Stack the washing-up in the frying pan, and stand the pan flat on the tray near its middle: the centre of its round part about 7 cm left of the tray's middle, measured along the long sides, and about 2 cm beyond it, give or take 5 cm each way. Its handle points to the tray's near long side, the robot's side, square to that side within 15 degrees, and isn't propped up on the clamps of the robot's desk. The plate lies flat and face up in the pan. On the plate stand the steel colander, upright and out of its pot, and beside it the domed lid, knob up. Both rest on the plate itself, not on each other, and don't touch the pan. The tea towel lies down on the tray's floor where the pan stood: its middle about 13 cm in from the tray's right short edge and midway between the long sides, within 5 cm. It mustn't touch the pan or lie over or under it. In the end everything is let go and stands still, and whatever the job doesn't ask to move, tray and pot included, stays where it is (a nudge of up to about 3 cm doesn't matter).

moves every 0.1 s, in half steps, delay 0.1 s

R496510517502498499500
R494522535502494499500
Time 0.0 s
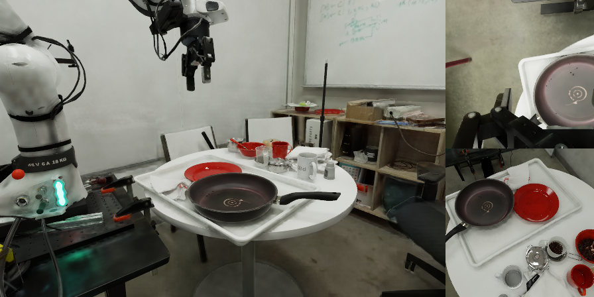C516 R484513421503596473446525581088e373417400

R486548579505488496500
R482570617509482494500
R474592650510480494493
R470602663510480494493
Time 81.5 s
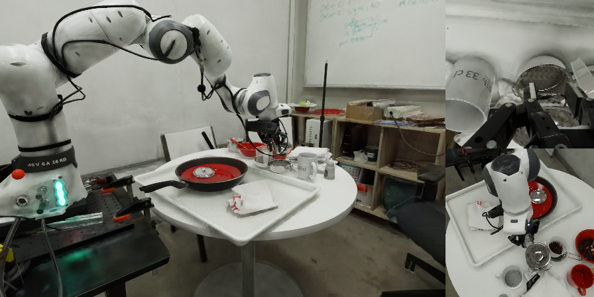C516 R554586525520595523423501563036e459477442

R462486470
R470492478
R476492482
R481488484
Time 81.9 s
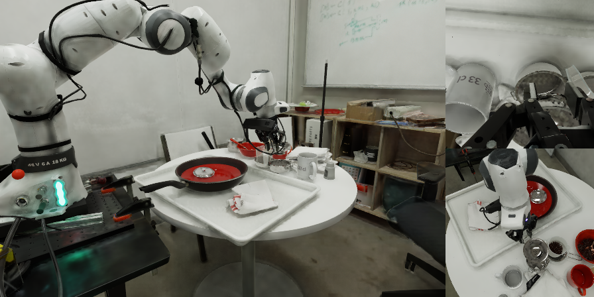C516 R551585522519596522422500563036e458471440

R481490486
R478498487
R477510492
R481516497
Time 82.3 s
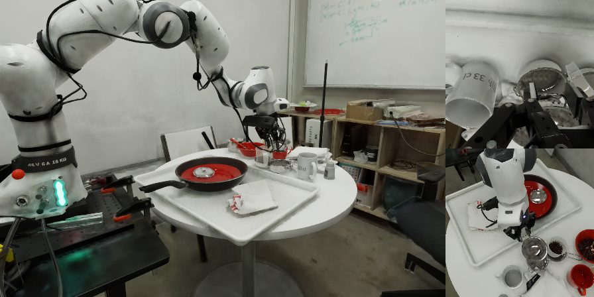C516 R550581520519595523423500564036e457468439

R489516500
R498510501
R505504502
R508500503
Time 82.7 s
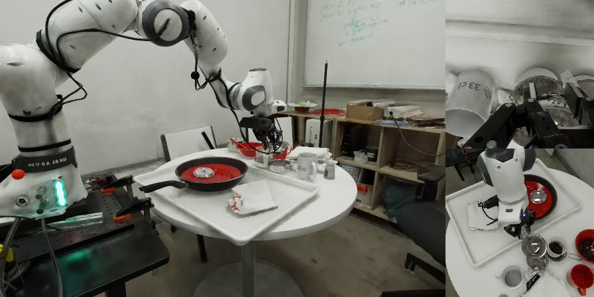C516 R547583520518596523423499564036e457468438

R508500503
R508500503
R508500503
R508500503
R508500503
R505502502
R503504501
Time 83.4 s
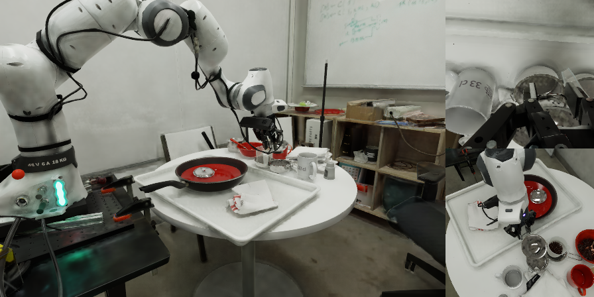C516 R548582520519596523423500564036e457468438

R501506502
R501506502
R485506495
R469506487
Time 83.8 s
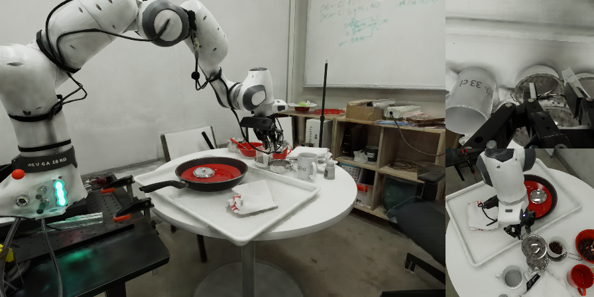C516 R548583520519596523423499564036e457468438

R427506469
R386504451
R348498427
R323490407
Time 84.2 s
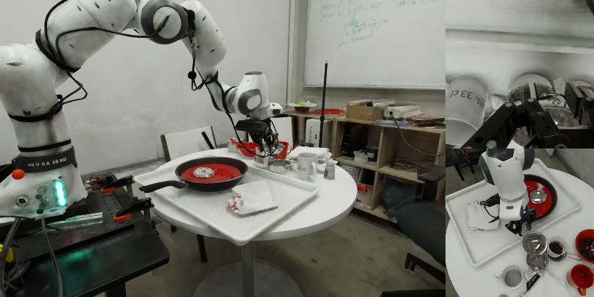C516 R539587519518595525423498564036e455463437

R311484392493500498490
R306480386493500498490
R309484387493500498490
R315490391495500498490
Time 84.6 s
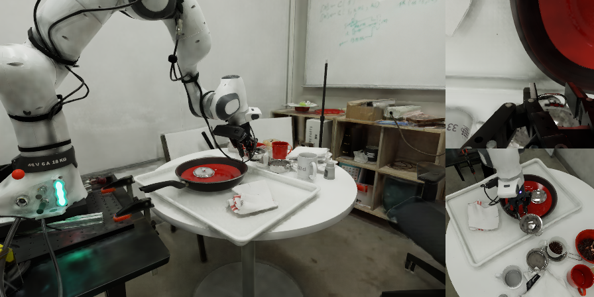C516 R516589509517595524423498564036e448451436

R328506398
R340518406
R356532415
R371542424
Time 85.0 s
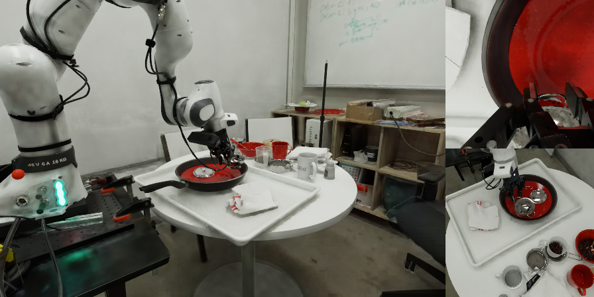C516 R494594497518596523423499564036e441444439

R401540440
R428538455
R457534472
R475530480
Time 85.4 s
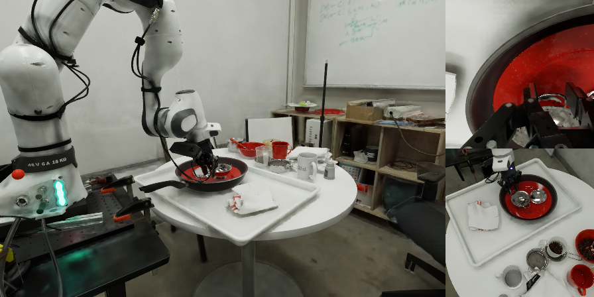C516 R483600491518596522423500564036e439445444

R486518486
R489508489
R493500494
R496496495
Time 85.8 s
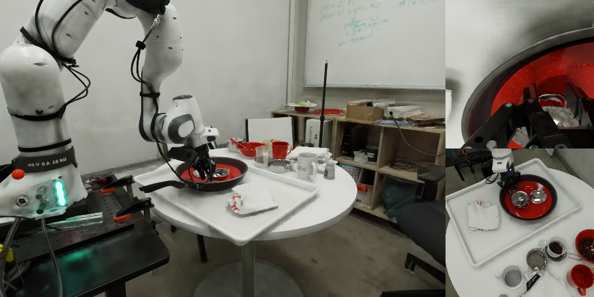C516 R481604489517596522423499564036e439448447

R496494495501502497520
R496494495501502497520
R493496494499500498520
R491498493500500500513
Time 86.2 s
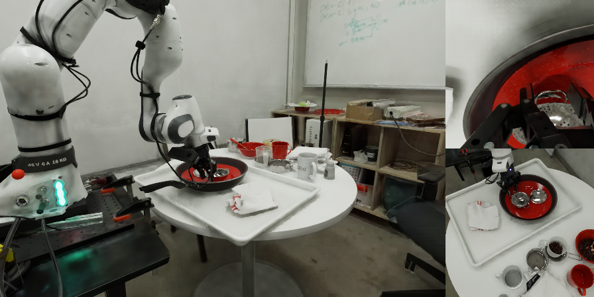C516 R482603490519596522423500564052e439448447

R491498493
R493496494
R498496494
R499496498
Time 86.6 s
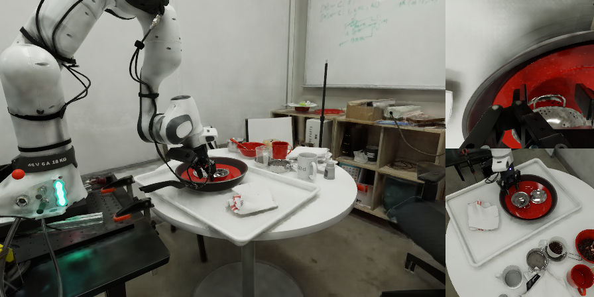C516 R480604489519596522423500564057e439448448

R502494499
R500494500
R500494500
R500496500
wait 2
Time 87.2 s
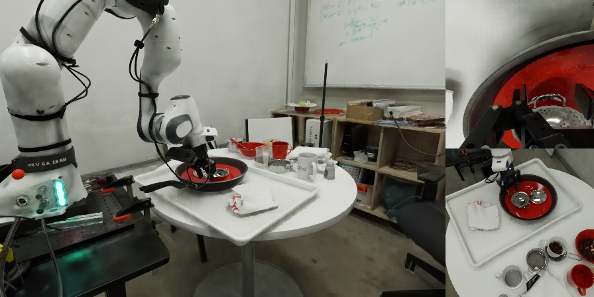C516 R480603489519596523423500564057e439447447

R496484495
R494472491
R491434488495500504500
R487400484490500508500
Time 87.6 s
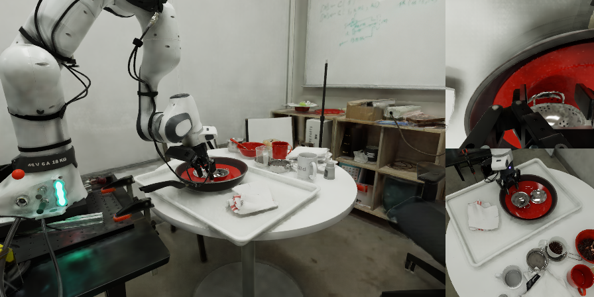C516 R480601489519595523424500564057e437445445

R486362486479500517513
R487334488472498522513
R492324486468496523518
R498328479466496522509
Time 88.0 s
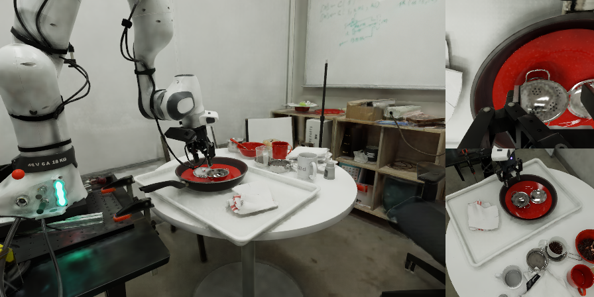C516 R478585489511598515425498566069e430433433

R498370484473496519511
R498406494481494516500
R499452503489494511500
R501480504495496509500
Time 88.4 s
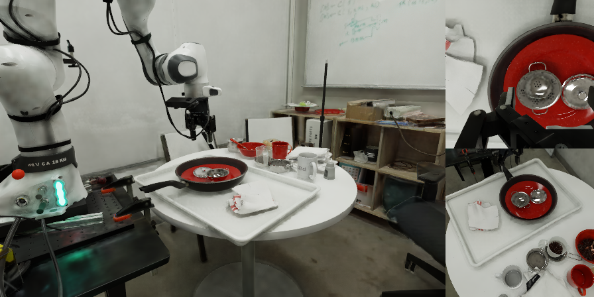C516 R477563486502600501424501565081e415422424

R505496507498496505500
R507500506500496504500
R507500508
R508500510
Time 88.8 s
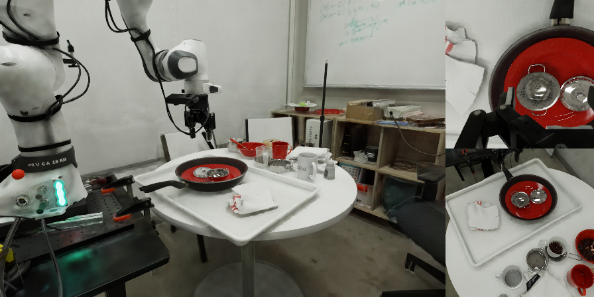C516 R477563486502600500424501565081e414422423

R508500510
R506500510
R506502509
R502504506
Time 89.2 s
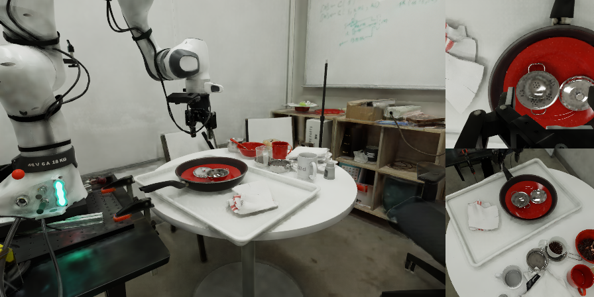C516 R478562487501600500423500564081e414422423

R501504502
hold
hold
hold
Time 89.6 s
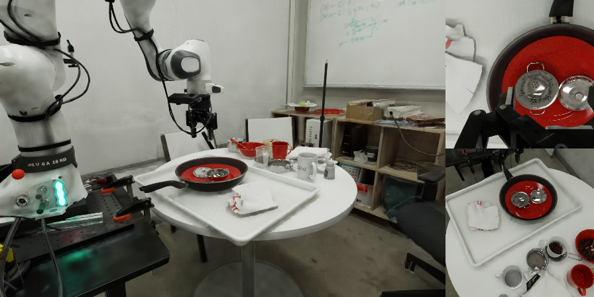C516 R478563487500600500423500564081e415422424

hold
hold
hold
hold
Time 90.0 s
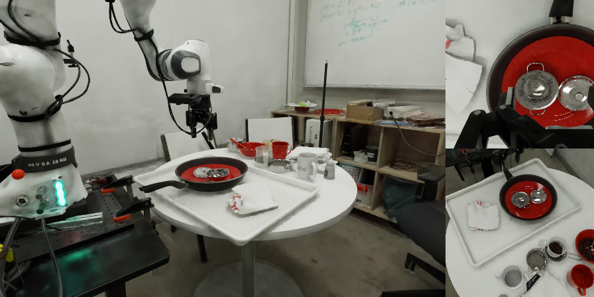C516 R478563487500600500423500564081e415422424

hold
hold
hold
hold
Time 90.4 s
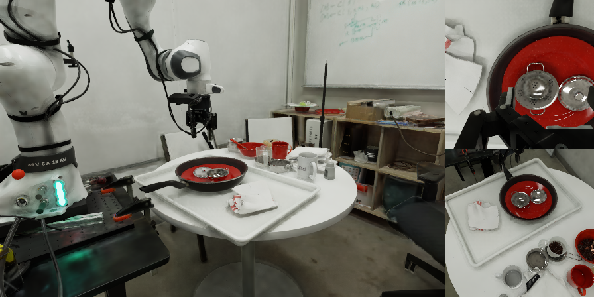C516 R478563487500600500423500564081e415422424

hold
hold
hold
hold
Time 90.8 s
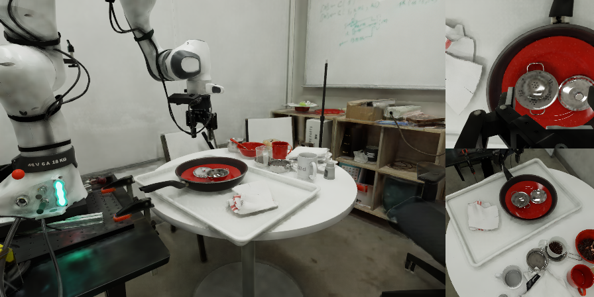C516 R478563487500600500423500564081e415422424

done
